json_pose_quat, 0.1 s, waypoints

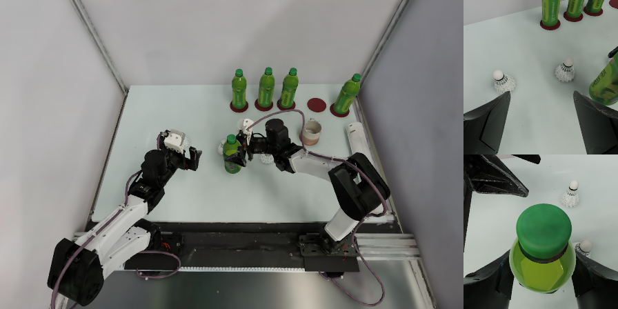R 296 37 163, 16 96 -21, 99 -17 0, 66. L 300 185 175, 91 -37 -21, -38 -93 0, 85. Camera -178 4 939, 51 3 -86, 1 -100 -2
{"right": {"position": [0.296, 0.037, 0.163], "rotation": [0.406, -0.595, -0.501, -0.480], "gripper": 0.066}, "left": {"position": [0.300, 0.185, 0.175], "rotation": [0.120, 0.764, -0.149, 0.617], "gripper": 0.085}}

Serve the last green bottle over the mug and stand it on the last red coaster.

{"right": {"position": [0.329, 0.012, 0.163], "rotation": [0.363, -0.636, -0.444, -0.516], "gripper": 0.024}, "left": {"rotation": [0.119, 0.763, -0.148, 0.619], "gripper": 0.086}}
